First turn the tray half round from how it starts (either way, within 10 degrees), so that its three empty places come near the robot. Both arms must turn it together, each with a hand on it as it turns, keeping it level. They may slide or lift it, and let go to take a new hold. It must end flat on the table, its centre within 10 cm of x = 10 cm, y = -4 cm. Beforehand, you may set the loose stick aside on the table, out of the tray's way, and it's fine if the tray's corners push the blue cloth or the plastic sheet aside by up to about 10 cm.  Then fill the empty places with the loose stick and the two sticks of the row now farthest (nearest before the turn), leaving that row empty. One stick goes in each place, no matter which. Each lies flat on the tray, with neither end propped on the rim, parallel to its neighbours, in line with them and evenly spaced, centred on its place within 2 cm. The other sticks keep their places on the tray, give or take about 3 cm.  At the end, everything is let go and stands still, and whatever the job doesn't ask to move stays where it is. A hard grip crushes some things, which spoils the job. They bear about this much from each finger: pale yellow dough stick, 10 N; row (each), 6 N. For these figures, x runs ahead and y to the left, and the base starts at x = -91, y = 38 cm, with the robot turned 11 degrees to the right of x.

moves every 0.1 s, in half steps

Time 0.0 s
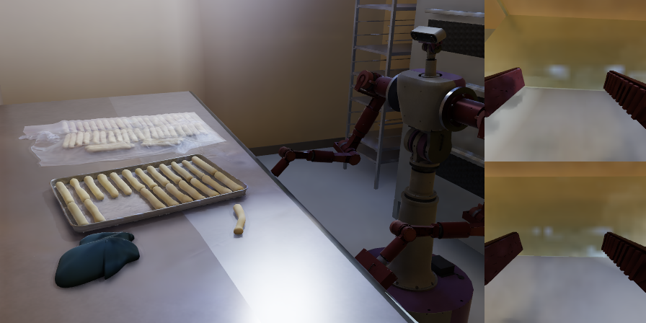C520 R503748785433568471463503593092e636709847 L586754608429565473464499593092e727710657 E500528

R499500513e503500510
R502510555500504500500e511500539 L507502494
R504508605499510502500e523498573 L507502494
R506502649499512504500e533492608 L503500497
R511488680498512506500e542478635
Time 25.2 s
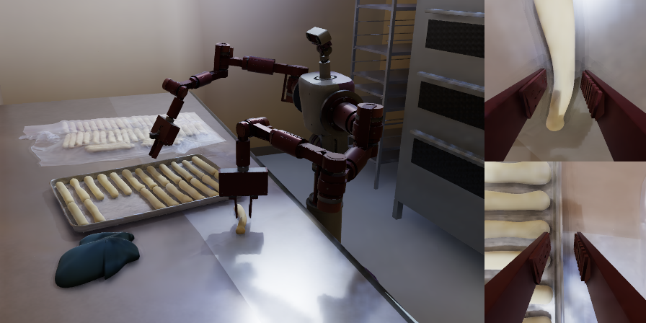C520 R400678756456587479452496588026e472598853 L498688631501600499600499506038e560621566 E500528

L500508500e502520502
L500508500e502524502
L500508502
L500506500
L500506500
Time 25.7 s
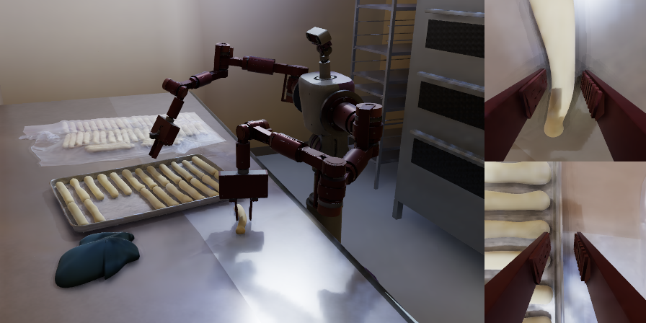C520 R400678756456587479452496588026e472598853 L499690631501600499600499506038e560624567 E500528

L500506500
L500506500
L500508500e502520500
L500504500e502520502
L500502502500500500495
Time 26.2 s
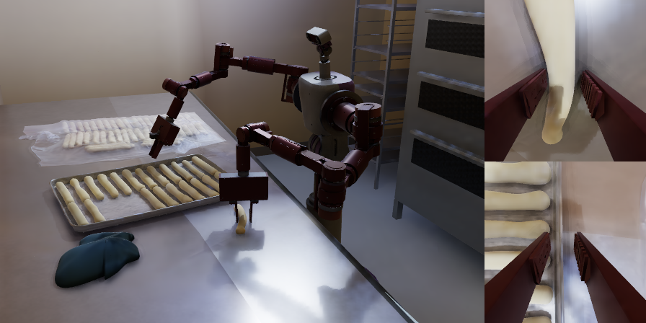C520 R400678756456587479452496588026e472598853 L499692631501600499600499506038e560627567 E500528

L500500500500500500495
L500500500500500500495
L500500500500500500495
L500498500500500500495
L500500500500500500495
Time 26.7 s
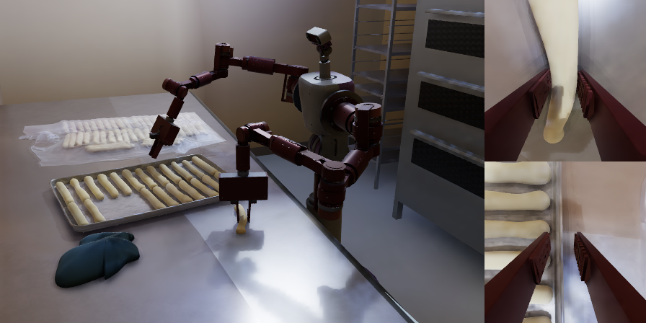C520 R400678756456587479452496588026e472598853 L499692631501600499600499506027e560627567 E500528

L500500500500500500495
L500498500500500500495
L500498500500500500495
hold
L500500500500500500509
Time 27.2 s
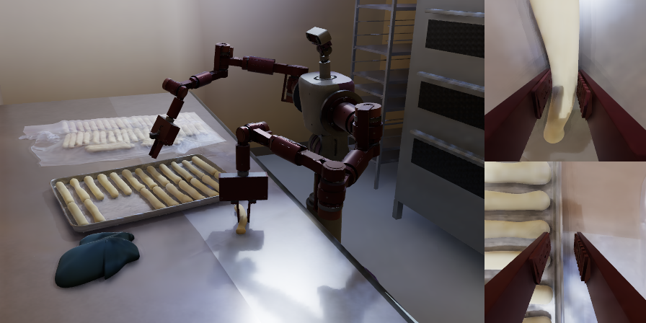C520 R400678756456587479452496588026e472598853 L499692631501600499600499506026e560627567 E500528

hold
hold
hold
L500488500
L500476500
L498472500
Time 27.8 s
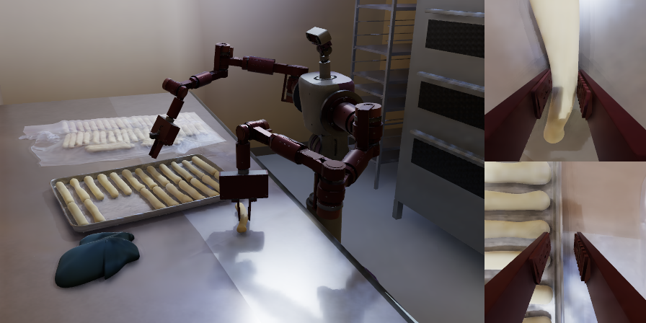C520 R400678756456587479452496588026e472598853 L499690631502600499600498506026e560627567 E500528

L498472500
L498470500
L500476500
L500490500e500510502
Le500514502
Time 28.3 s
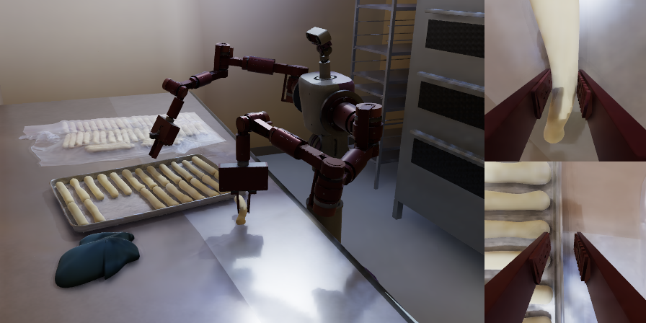C520 R400678756456587479452496588026e472598853 L499684631501600499600499506026e559625567 E500528

hold
hold
hold
L498500498500502502500e502498498
L500498492500508502500e507492495
L500498482498514500500e510484492
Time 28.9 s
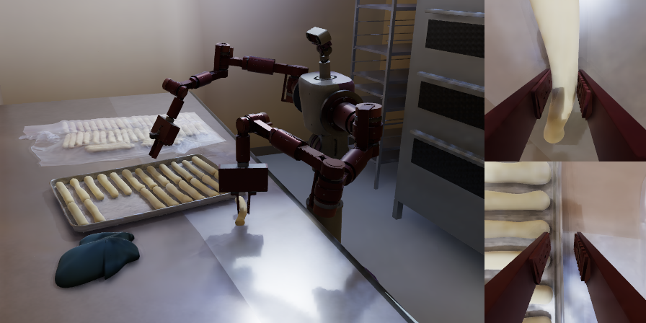C520 R400678756456587479452496588026e472598853 L499684630501600499600499501026e560625567 E500528

L500498473496520499500e514476491
L501496467496526501500e519470488
L502496462496530501500e526466485
L502498455496534499500e530464486
L505498452498536500500e532464485
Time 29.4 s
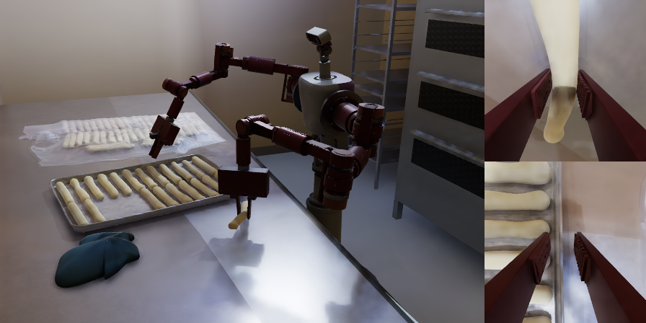C520 R400678756456587479452496588026e472598853 L499684622501600495597498476026e564618564 E500528

L507496450498536500500e538464486
L509496451498536498500e536466487
L508496453500536498500e538470488
L511500457502534498500e539474488
L511500461504532501500e539478488
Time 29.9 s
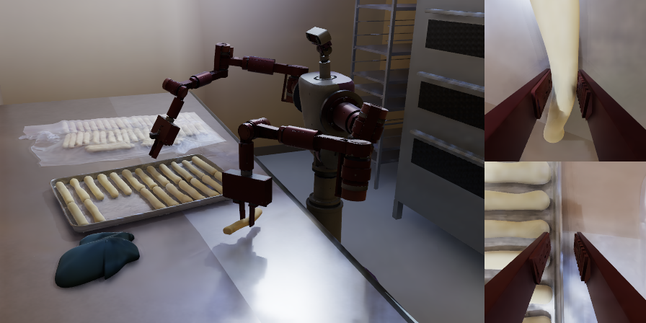C520 R400678756456587479452496588026e472598853 L502684608501600496581496441026e575609560 E500528

L510500465504532501500e537482490
L510500472504528501500e532486493
L509500477504524501500e528490494
L508500481504520501500e522492495
L505502487502514500500e517496498
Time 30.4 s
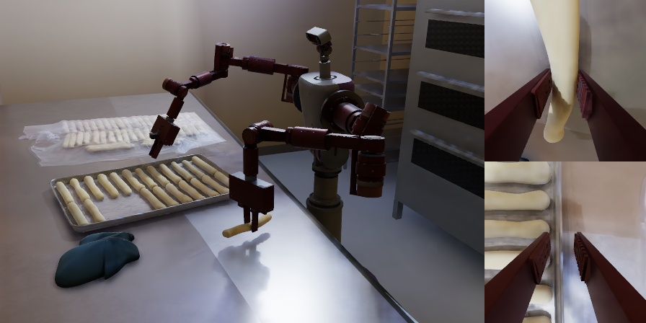C520 R400678756456587479452496588026e472598853 L505684601501600499565499424026e583606559 E500528

L501500494502508500500e509498498
Le504500499
hold
hold
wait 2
L500512500
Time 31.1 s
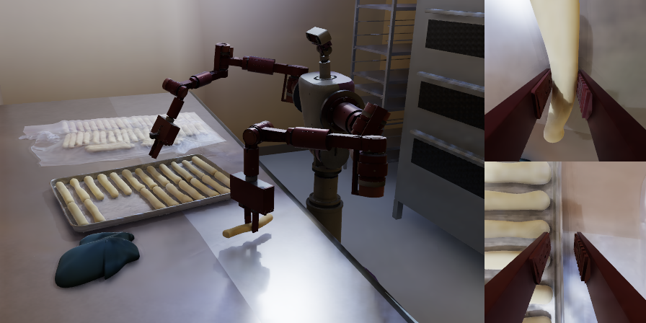C520 R400678756456587479452496588026e472598853 L505684601501600500563499422026e584605558 E500528

L500524500
L500526500
L502526500
L502522500
L500518500
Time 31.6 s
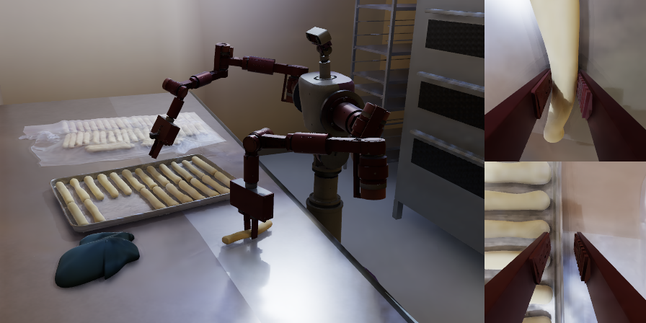C520 R400678756456587479452496588026e472598853 L504690601500600500562500422026e584607558 E500528

L500508500500500500514e500518498
L500500500500500500512e502520498
L500490500
L502478500
L500472500
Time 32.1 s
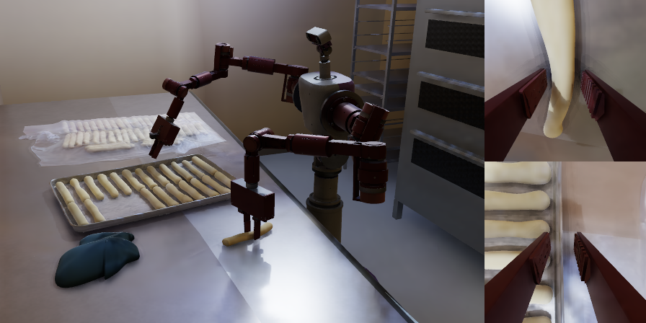C520 R400678756456587479452496588026e472598853 L505689601501600500563499422038e584609558 E500528

L498472500
L500472500
L500472500
L500480500
L498492500e498512500
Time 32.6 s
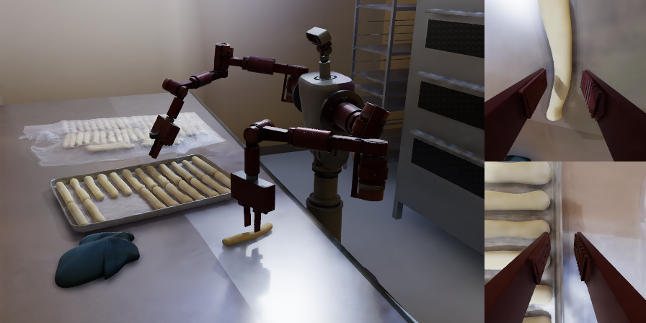C520 R400678756456587479452496588026e472598853 L505682601500600500563500422038e585608558 E500528

Le498514500
hold
hold
hold
hold
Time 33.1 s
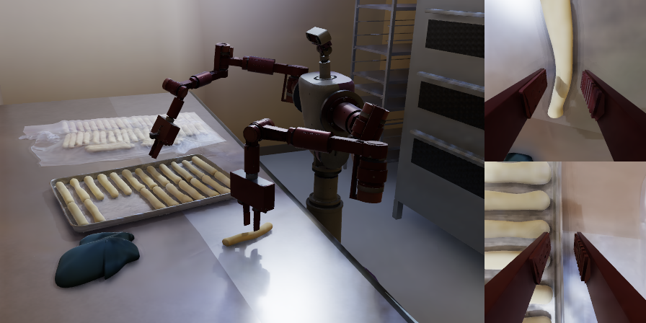C520 R400678756456587479452496588026e472598853 L505682601500600500563500422038e584609558 E500528

hold
L494500499e494500501
L472496496498500502500e478496505
L444492492495502503500e457490511
L418488490495504505500e436486519
L395484491495504505500e418486527
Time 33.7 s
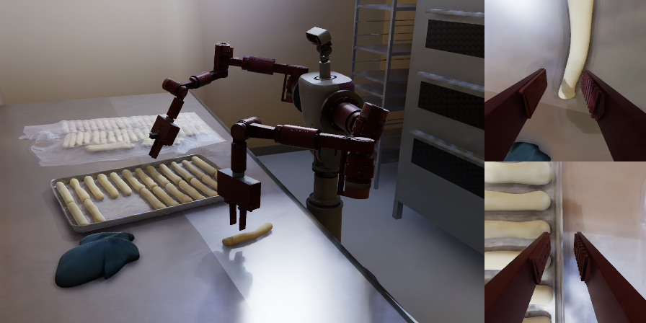C520 R400678756456587479452496588026e472598853 L491680598498600497562499421038e573607562 E500528

L377482499493504505500e401486537
L366482511492506507500e393488550
L360484522492508508500e390492560
L357486534494508507500e388498571
L359488546496508507500e389502584
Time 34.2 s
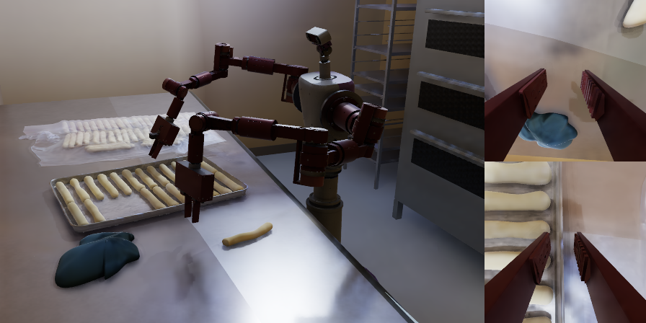C520 R400678756456587479452496588026e472598853 L454675602491599491557498418038e546605577 E500528

L366492558496506507500e396508591
L378498569497508505500e404514598
L393504576497508505500e414516600
L408506580499506506500e429518597
L426510576501506504500e441518591
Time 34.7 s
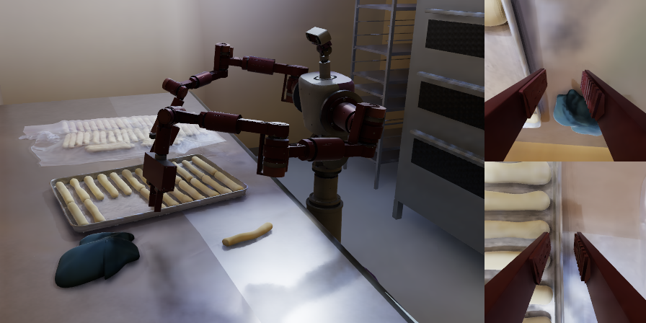C520 R400678756456587479452496588026e472598853 L424675620484598489552499415038e523608601 E500528

L442512569500506502500e453518584
L456512558500506500500e463516574
L472510545e476512554
L484506527e487506530
L495502511e496502509
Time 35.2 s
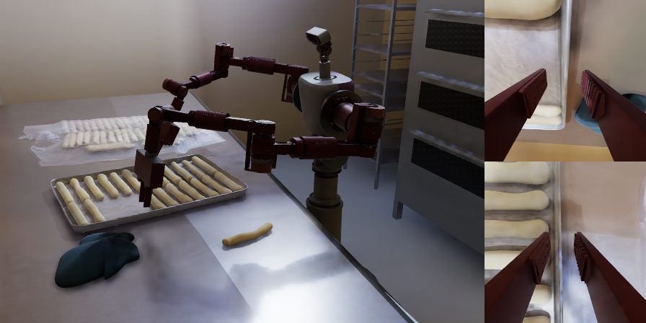C520 R400678756456587479452496588026e472598854 L415677632483598490549500413038e515611617 E500528

L499500504
hold
hold
hold
R500508498 L501510496500500500486
R501516494 L503520495500500500486
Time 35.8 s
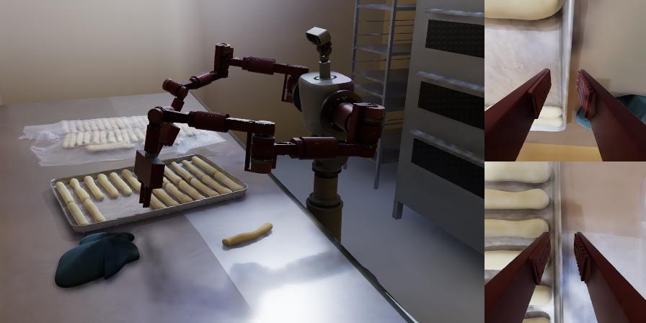C520 R400679756456587479452496588026e472599853 L414678633483598490548500412027e514612617 E500528

R501516494500498500500 L503522495500500500495
R499512496 L501518494
R498512498 L500516498
R500514500 L500516500
R500516500 L500516500
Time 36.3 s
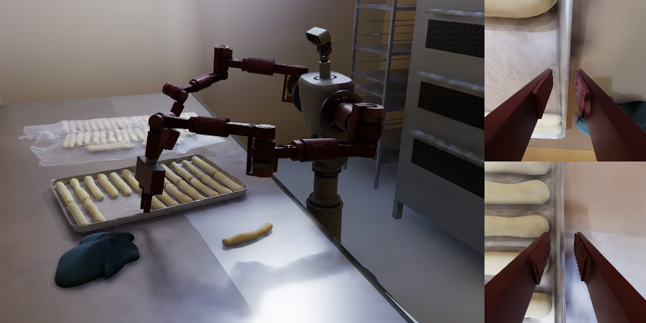C520 R400683755456587479451496587026e472601853 L415683632483598491548500412024e515614616 E500528

R500514500 L500514500
R500512500 L500512500
R500510500 L500510502
R500510500 L500510502
R500510500 L500510500
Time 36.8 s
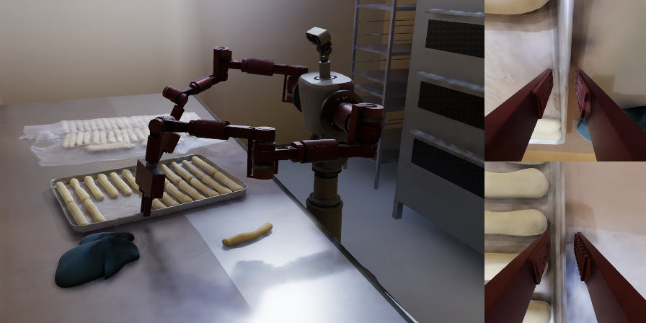C520 R400687755456587479451496587026e472602852 L415687632483598491548500412024e515616615 E500528

R500506500 L500508500
R500502500500500500475 L500502500500500500475
R500500500500500500475 L500500500500500500475
R500498500500500500491 L500498502500500502492
R498498500500500500491 L500498500500500502492
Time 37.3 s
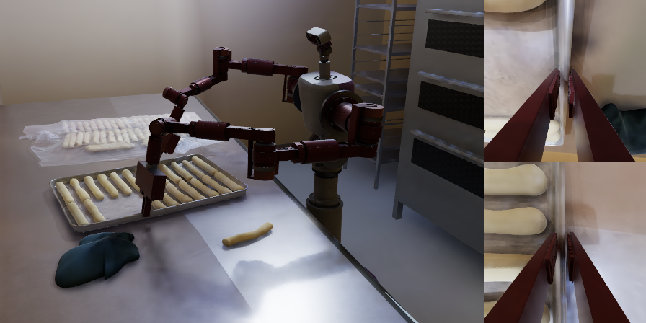C520 R400687755456587479451496587010e471603852 L415687632483598490549500413008e515616615 E500528

R498500500500500500491 L500500500500500500492
R500488500 L500486500
R500474500 L500476500
R500476500 L500474500
R498484502 L500486500
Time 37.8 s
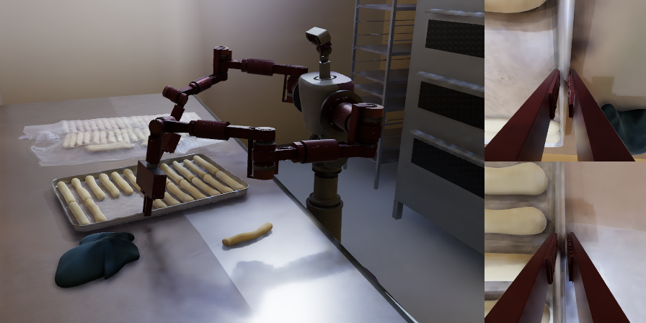C520 R402686755458588480451497587010e471602852 L416686632484598491549500413008e515616615 E500528

R496490499 L498492498
R498492500 L498494498
R498492498 L498494500
R498494500 L498494500
R498494500 L498494498
R498494500 L500494500
R500496500 L500494500
R500496500 L498496500
hold
L500496500
hold
hold
L500496502
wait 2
L500496500
R495496503500496500491 L509496506500498500492
R490496506500492500491 L520496513500494500492
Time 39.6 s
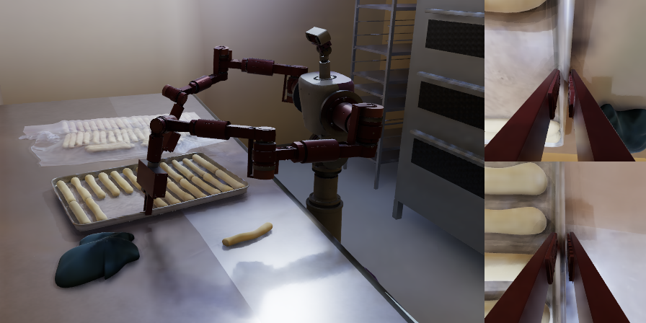C520 R401686756458588479450496586010e472602853 L417686633484598490551499414009e515616614 E500528

R490496508500492500491 L523496515500492500492
R490498510500492500491 L524496513500494500492
R490498510500492502491 L524496513500494502492
R490496508500492502491 L522496513500492502492
R490496508500492500491 L522496513500494500492
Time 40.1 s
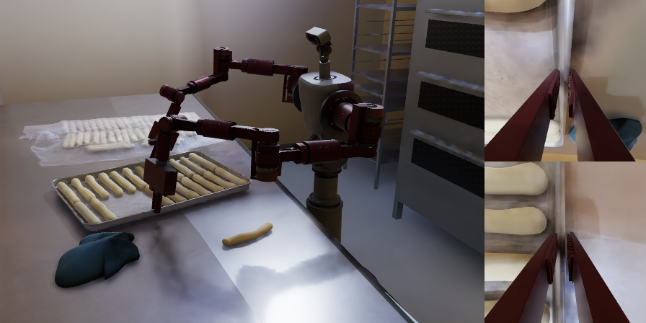C520 R398686758459588476444496583010e472603855 L423686637485598489556499417009e518615609 E500528

R492496507500494500491 L520496513500494500492
R493496505498494500491 L520496513500494500492
R491496504498492500491 L522496513500494500492
R491496504500492500491 L524496513500494500492
R493498505500492500491 L524496513500494500492
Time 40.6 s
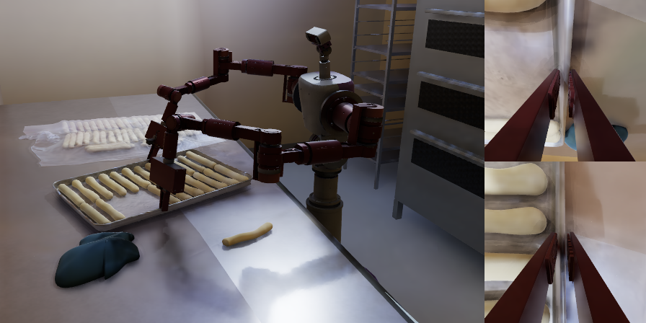C520 R396686760462588473438497578010e472605857 L430686641486598488562499422009e519615606 E500528

R493498505500492502491 L524496513500494502492
R491496504500492502491 L524496513500494502492
R491496504500492500491 L524496513500494500492
R493496503500494500491 L520496513500494500492
R494496501500494500491 L520496513500494500492
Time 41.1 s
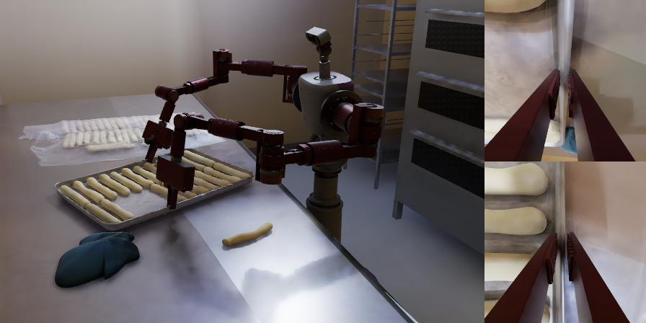C520 R394686761463588470432497574010e472606858 L436686644487598487568499426009e521615603 E500528

R494496501500492500492 L524496513500494500492
R496498501500492500491 L526496514500494500492
R496498501500494502491 L524496513500494500492
R494496501500492502491 L524496513500494500492
R492496500500492500491 L524498513500494500492
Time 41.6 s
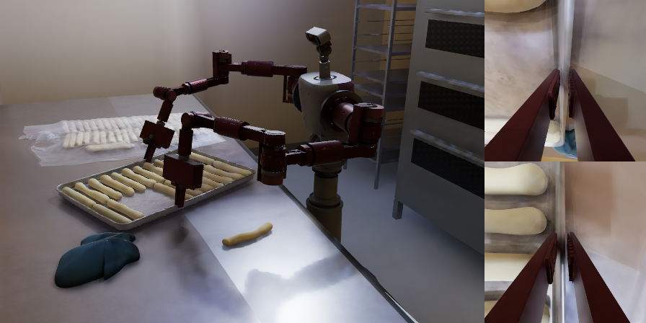C520 R392686761465588468427496569010e472608858 L442686648488598486573499431009e522615601 E500528

R494496501500492500491 L524498513500494502492
R496496499498494500491 L522496511500494502492
R496496499498494500491 L522496511500494500492
R497498497500494500491 L522496513500496500492
R497496497500492500491 L524498513500494500492
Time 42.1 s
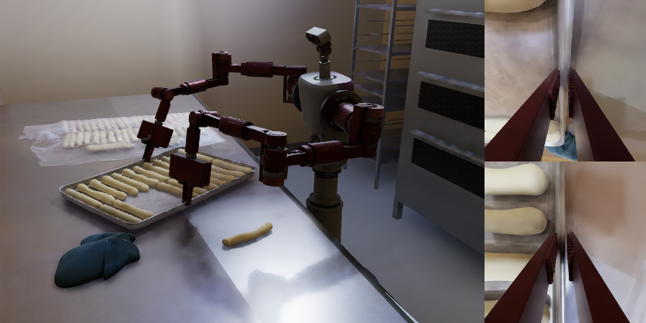C520 R391686761468588466423497564010e472609858 L448686651488598485577500436009e523615600 E500528

R497496497500492500492 L526498514498494500492
R497498497500492502492 L526496514500494500492
R497496497500492502492 L524496513500494500492
R495496497500492500492 L524498511500494500492
R495496497500494500492 L522498511500494500492
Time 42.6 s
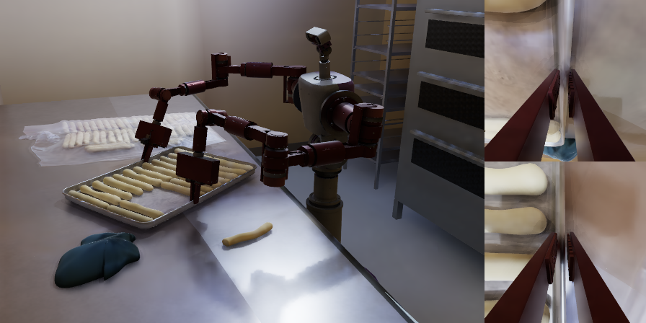C520 R390686760470588463419497558010e472611857 L455686655489598485581500442009e523615599 E500528

R499496496500494500492 L522498511500494500492
R499496496500492500491 L524498511500494500492
R497496495500492502492 L524496513498494500492
R497496493500492502492 L526496514498494500492
R497496493500492500492 L526498514500494500492
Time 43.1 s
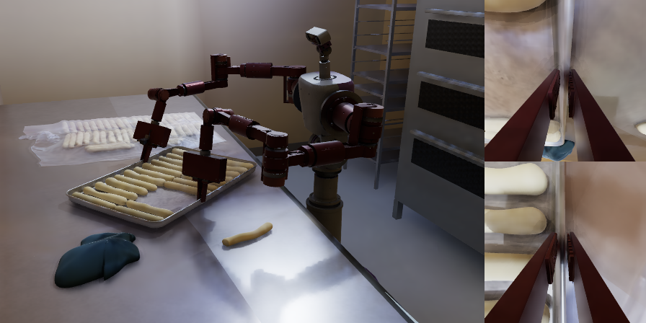C520 R389686759472588462415496553010e471612856 L460686658491598483585499447009e523615599 E500528

R499496494500492500491 L526498514500494500492
R499496494500492500491 L524498511500494500492
R497496495500494502491 L522498511500494500492
R499496494498494502492 L522496511500494500492
R499496494500492500491 L524496511500494500492
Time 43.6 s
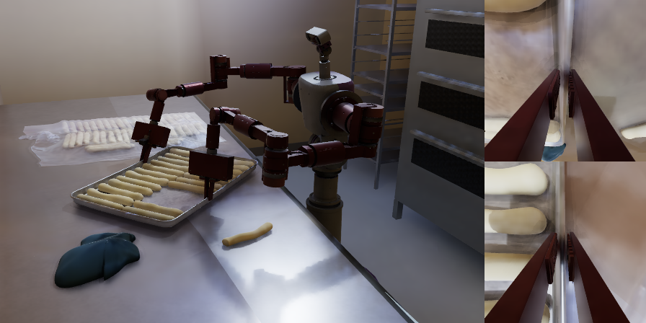C520 R389686758475588460412497547010e471613854 L467686662492598483588499453009e523616599 E500528

R500496492500492500491 L526498514500494500492
R500496492500492502492 L526498514500494500492
R500496492500492502491 L526498514500494500492
R500496492500492500492 L526498514500494500492
R500496492500492500492 L526498512498494500492
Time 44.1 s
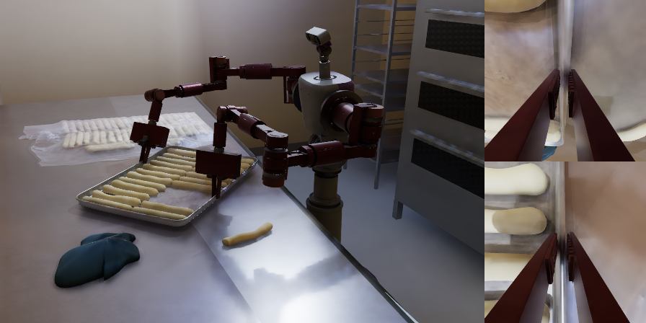C520 R389686756478588458409497542010e470614852 L473686665493598483591500459008e523616599 E500528

R502496492500494500492 L522498511498494500492
R502496492500494502492 L522498511500494500492
R502496492500492502492 L524498511500494500492
R502496490500492500492 L526498514500494500492
R502496490500492500492 L526498514500494500492
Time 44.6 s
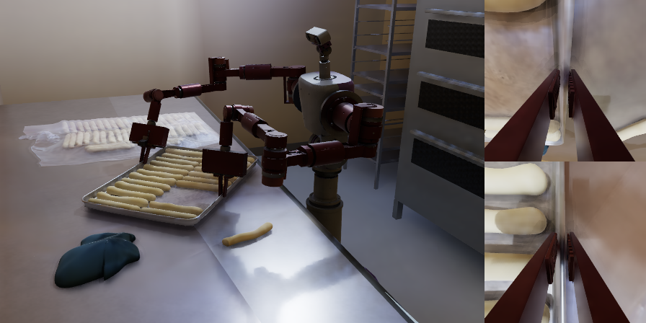C520 R390686754480588457407497536010e470614849 L479686668494598482593500464008e522616600 E500528

R502496490500492502492 L524498513500494500492
R502496490498492502492 L526498514500494500492
R502496490498492500492 L526498514500492500492
R502496490500492500492 L522498511500494500492
R502496490500492502492 L522498511498494500492
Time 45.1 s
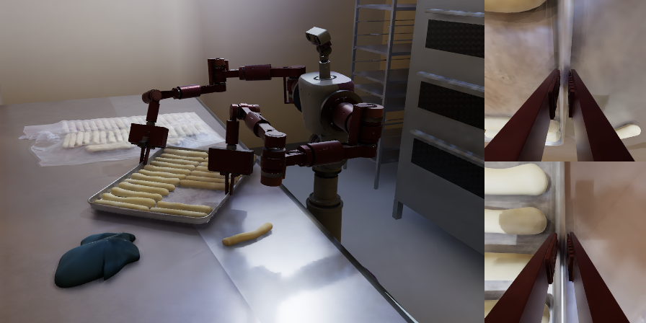C520 R390686751484588455404497529010e469615847 L486685672494598481596500471008e521616602 E500528

R504496491500492502492 L524498513498494500492
R504496491500492500492 L525498516500494500492
R505496489500492500492 L526498514500494500492
R507496487500492502492 L526498514500494500492
R505496489500492502492 L526498514500492498492e496514509
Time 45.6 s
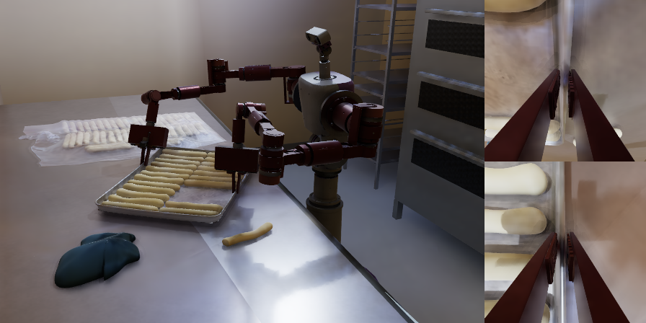C520 R392686749487588455403497523010e469616844 L492685676496598481597500477008e520616604 E500528

R505496489500492502492 L526498514500492498492e495516511
R504494491500492502492 L524500513
R504494491500492500491 L522500513500494500492
R506496489500492500491 L524498513498492500492
R507496487500492502492 L526498514498494500492
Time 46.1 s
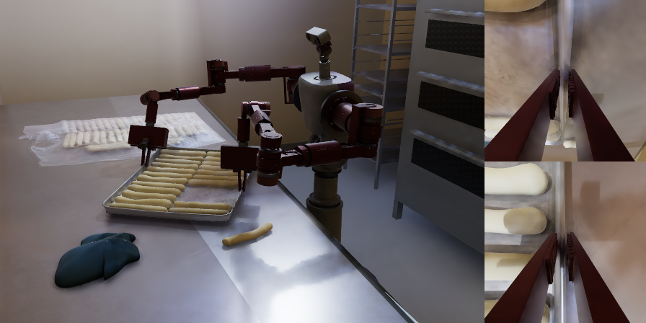C520 R393686746489588454401497517010e469616842 L498685680497598481599500484008e519618607 E500528

R507496487500492502492 L526498514500494500492
R507496487500492502492 L526498514500494500492
R507496487500492502492 L525500516500494500492e495514515
R506496489500492500491 L525500516500492500492e495518515
R506496491500492500492 L524500513500492500492
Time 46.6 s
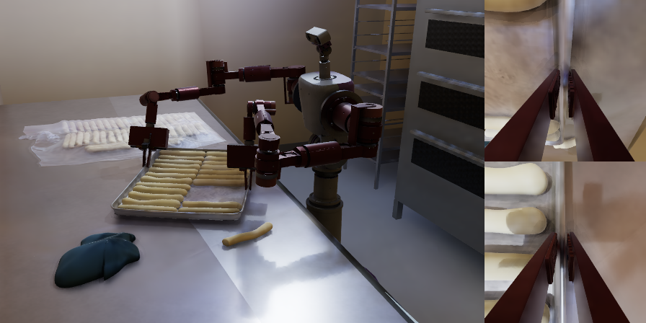C520 R395686743492588454401497510010e469617839 L504685684498598481600500490008e517620610 E500528

R506496489500492502492 L522498513500494500492
R509496488500492502492 L524498513498494500492
R509496488498492502492 L525498516498494500492
R509496488498490502492 L525498516500492500492
R509496488500490502492 L525500516500494500492e495516515
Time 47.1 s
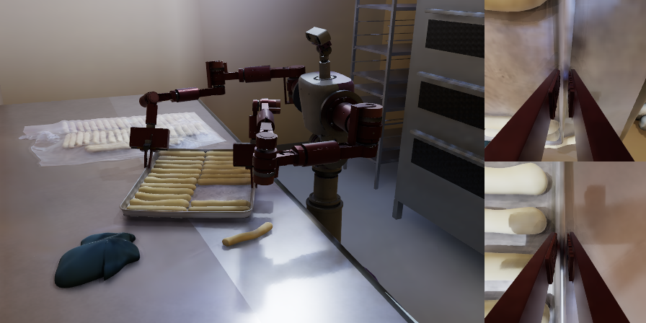C520 R397686741495588453400497504010e468617837 L509685688499598480600500497008e516620613 E500528

R509494488500492502491 L526500514500494498492e494518517
R509496488500492502492 L525500516500492498492
R508496490500492502492 L524498513500494500492
R509496488500492500491 L524498513498494500492
R511496488500490500491 L523500515498494500492
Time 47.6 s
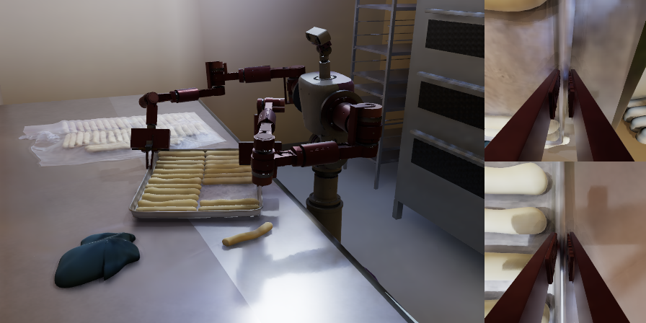C520 R400686738498588453400497498010e468617834 L515685692501598480600500503008e514623618 E500528

R513496488500490502491 L525500516500494500492e496516520
R511496486500492502491 L525498516500494500492e496518520
R511496486500492502492 L525500516500494498492
R513496488500492502492 L525500516500494498492
R513496488500490502492 L525500518500492500492
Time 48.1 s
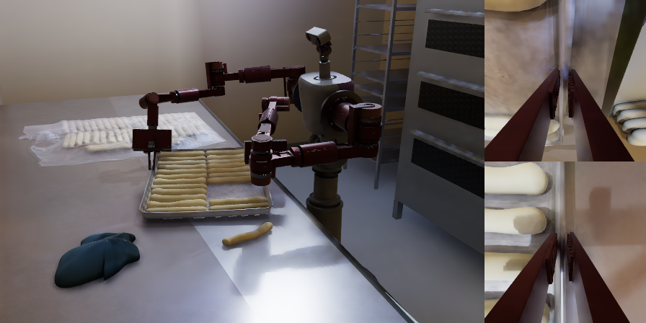C520 R403686735501589454400497492010e468617833 L521685696502598480600500509008e513625622 E500528

R511496488498492502491 L521500515498494500492
R511494488498492502492 L521498515498494500492
R513494488500492502492 L523498515500494500492e497514522
R513496487500492502492 L525500516500494500492e497518522
R513496487500490500492 L525500518500494500492
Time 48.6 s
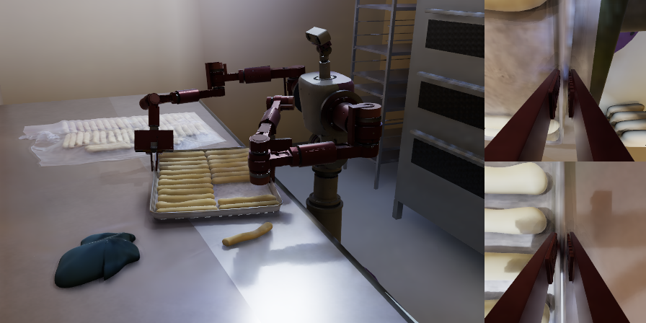C520 R406686732504588453401497486010e468618831 L526685701503598480599500516008e511627628 E500528

R515496489500490500492 L525498518500494498492
R515496489500492502492 L525498518500494498492
R515496487498492502492 L525500518500494500492
R513496488498492502492 L521500515500494500492
R506506493 L513510507e501520513
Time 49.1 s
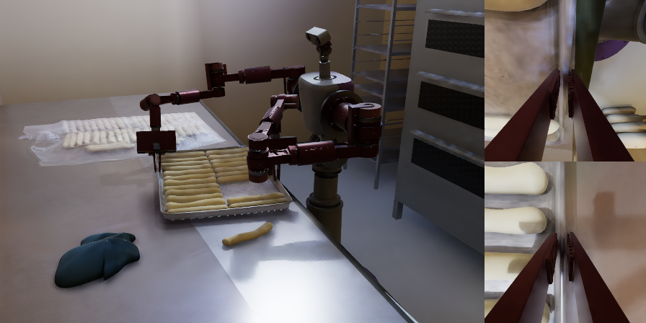C520 R410686730506588453402497480010e468618830 L531685705504598481598501521008e510627633 E500528

R501516496 L506520501e503528505
R500514498 L502518498
R500504498500498500516 L502508498498500500516
R500500500500498500516 L502502500498500500516
R502500500500502500505 L502500500500500500506
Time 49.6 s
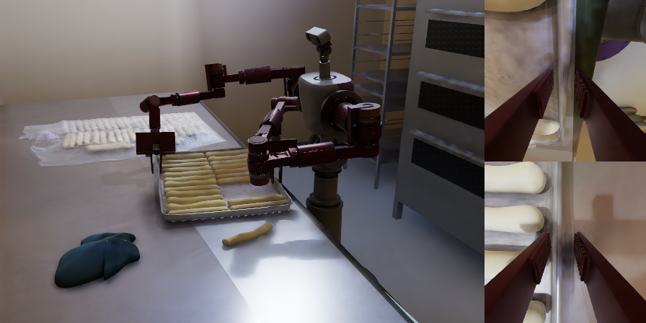C520 R409687729506588452402495479026e468619829 L531687705503598480598501521023e511630634 E500528

hold
hold
hold
R502488500 L502488498
R500474500 L500476498
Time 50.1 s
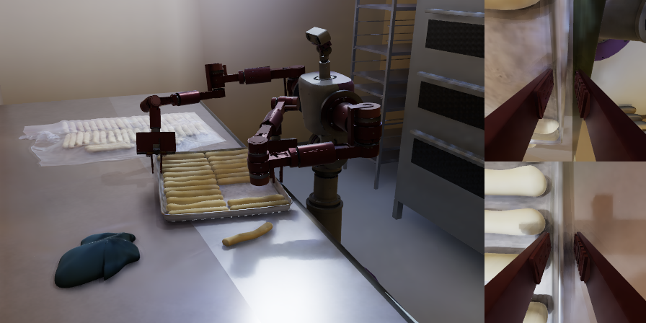C520 R409686729506588452402495479026e468619830 L532686705504598480598500521023e511630634 E500528

R500470500 L500472500
R500470500 L500470500
R502480500 L500480500
R500478500 L500482500e501502506
R500472500 L500476500e501498506
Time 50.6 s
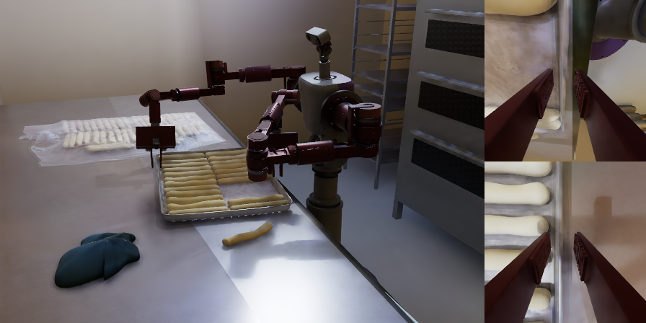C520 R409680729506588453402495479026e468616830 L532680705504598480598500521023e510627635 E500528

R502468498 L502472500
R500482500 L500482500
R500494500 L500496500
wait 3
L498500502e500498500
L490500508501500496500e500496500
